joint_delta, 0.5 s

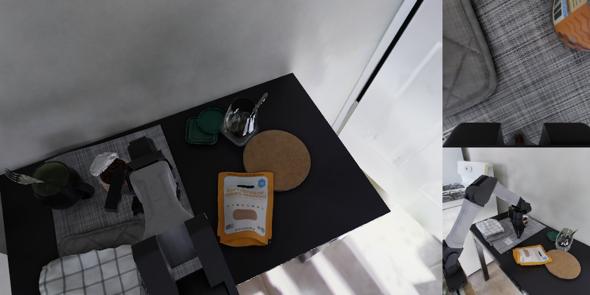R joints 4 128 92 -49 -8 -61, 415 13 15, 7 15 -99, 91 -43 0, 10. Camera 152 -6 780, 44 -18 -88, -37 -93 0

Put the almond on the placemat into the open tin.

R515422541502504581498
